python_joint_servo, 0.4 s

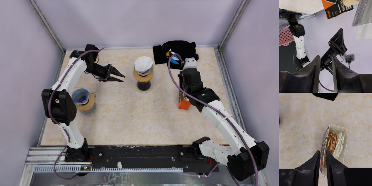R joints 24 61 55 -28 22 7, 314 -232 216, 84 -2 -54, 3 -100 9, 12. L joints -10 107 98 -73 52 -78, 331 87 237, -6 -79 -61, 90 -30 30, 20. Camera -157 -31 955, 49 3 -87, 0 -100 -4
right.servo_j([0.423, 1.063, 0.962, -0.496, 0.379, 0.124])
right.gripper.move(0.012)
left.servo_j([-0.176, 1.864, 1.718, -1.275, 0.903, -1.357])
left.gripper.move(0.020)

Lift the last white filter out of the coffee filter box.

right.servo_j([0.342, 1.129, 0.938, -0.538, 0.408, 0.317])
right.gripper.move(0.011)
left.servo_j([-0.179, 1.857, 1.726, -1.476, 0.932, -1.217])
